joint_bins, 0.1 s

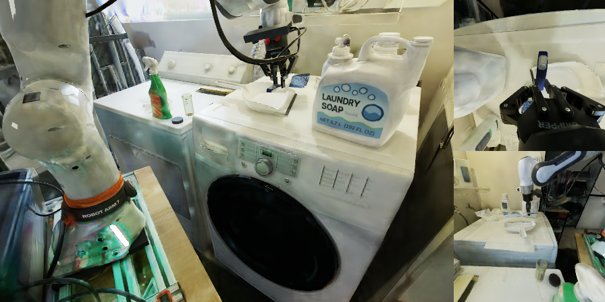R joints -4 17 18 -101 -19 113 -1, 615 88 182, -2 -22 -97, -37 91 -20, 24. Camera 86 -484 429, 39 73 -56, 86 -51 -7

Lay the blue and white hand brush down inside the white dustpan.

128 123 130 121 130 128 127 0
